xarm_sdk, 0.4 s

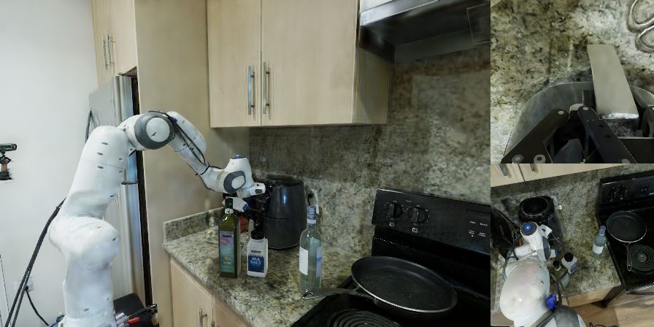R 666 95 120, 23 0 -97, -4 100 -1, 39. Camera -33 -740 562, 61 78 -13, 79 -62 -1
arm.set_servo_cartesian([665.8, 94.7, 120.4, -179.7, 13.5, -177.5])
arm.set_gripper_position(377)

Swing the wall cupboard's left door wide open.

arm.set_servo_cartesian([651.0, 94.1, 143.0, -179.7, 13.2, -178.0])
arm.set_gripper_position(579)
